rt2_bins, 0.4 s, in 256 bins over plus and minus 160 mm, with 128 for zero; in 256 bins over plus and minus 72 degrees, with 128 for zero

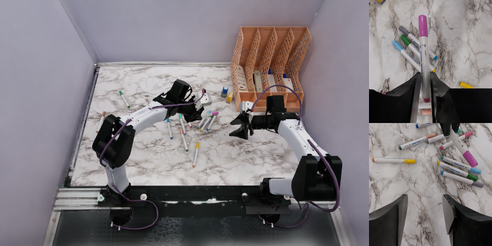R 263 -168 150, 18 90 -40, 98 -19 3, 50. L 337 -31 122, 15 -80 -58, -98 -20 2, 13. Camera -160 44 959, 48 -1 -88, -1 -100 0

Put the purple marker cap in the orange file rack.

0 123 159 125 128 128 134 137 72 139 135 125 128 119 255
